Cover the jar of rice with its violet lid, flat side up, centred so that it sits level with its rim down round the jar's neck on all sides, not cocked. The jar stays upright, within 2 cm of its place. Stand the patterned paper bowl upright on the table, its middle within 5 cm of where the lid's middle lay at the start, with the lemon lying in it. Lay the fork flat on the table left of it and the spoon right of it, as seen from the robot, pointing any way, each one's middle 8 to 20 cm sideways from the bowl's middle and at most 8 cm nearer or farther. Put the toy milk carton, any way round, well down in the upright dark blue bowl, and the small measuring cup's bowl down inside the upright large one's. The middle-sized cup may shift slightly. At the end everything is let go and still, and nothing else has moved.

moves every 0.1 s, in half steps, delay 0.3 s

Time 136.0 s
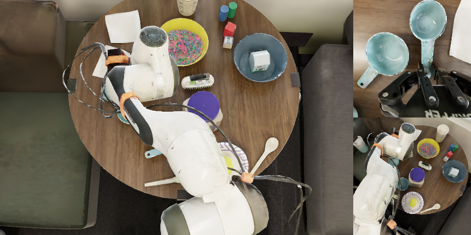C573 R469799366481598496494502600021e519703257

R582382407493538477490
R586394401493538477490
R591400397494538475490
R584416404498534477490
R577428411498532480490
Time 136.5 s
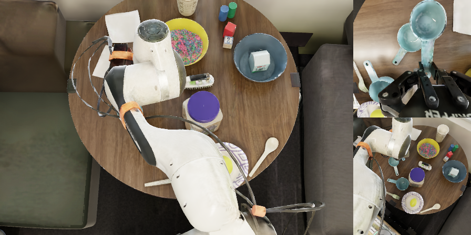C573 R482776352493600494513507599021e521695241

R571440417499530483490
R552456440499522487490
R553462441500522486490
R557464439500522486490
R565464430499526483490
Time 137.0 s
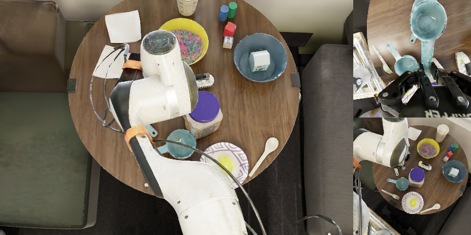C573 R493766338502600492529507596021e523690227

R553466446501520487490
R555470443501520487490
R559476436501522487490
R567480427501526484490
R554480444501520487490
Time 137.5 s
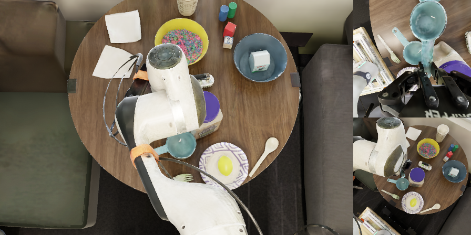C573 R502762326508599491539505592021e525689215

R554496444504522486490
R552512443504522486490
R558526437503526483490
R553544450506526483490
R543558466509526482490
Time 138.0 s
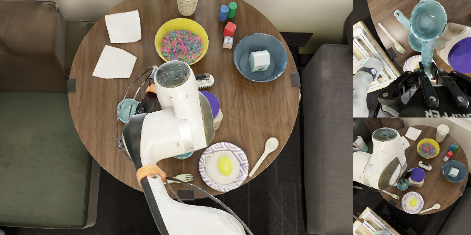C573 R510763316514598489548503588021e525689206

R535566475509526482490
R525544487509520486490
R515540498509516486490
R512534507510514488490
R510532511509514489490
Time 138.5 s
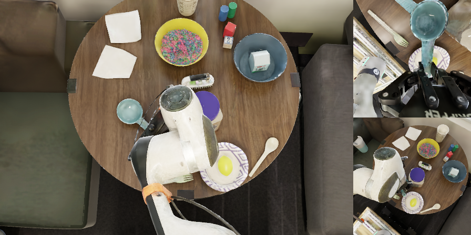C573 R518775306520597486559499581021e526689199

R510528511507514488490
R508512514506510490490
R507508519507508493490
R505504522506506494490
R505504522505506496490
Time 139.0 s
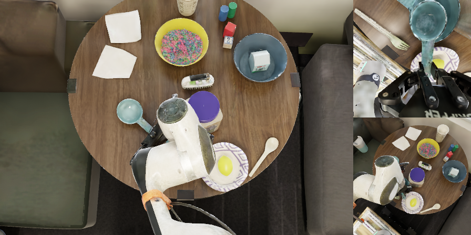C573 R519785304524596486564495577021e525690199

R505504522505506496490
R505502522505506496490e480500513
R504502524505506496490e480500513
R502504523505504496490
R499502521504504498490
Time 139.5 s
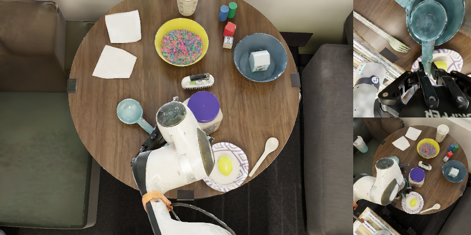C573 R519790304525596486564494576021e524689200

R497496519
R497492519504504500490
R498488522504504500490
R498486522504506500490
R499486521504506500490
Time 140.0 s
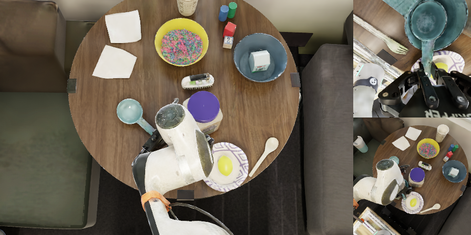C573 R520792304527595487564493576021e523689200

R497486519
R495488516
R494492510
R494496506
hold
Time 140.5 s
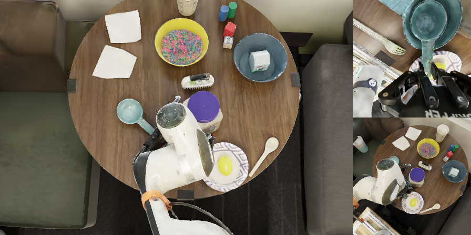C573 R520791305527596488565491575021e522689200

hold
R499500494
R499500494
R502498494
R502498494
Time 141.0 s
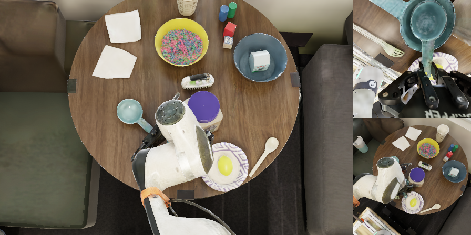C573 R520790307526596489566491574021e522689202

R500498496
R500498496
hold
hold
hold
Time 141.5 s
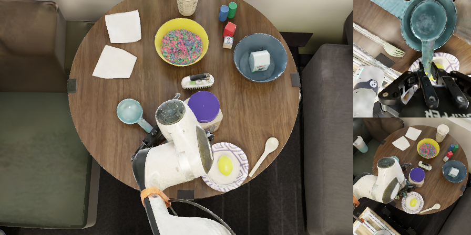C573 R520791307526596488566491574021e522689202

hold
R500498500500498500522
R501498498500498500522
R501498498500498500522
R501498498500498500514
R501500498500498500505
hold
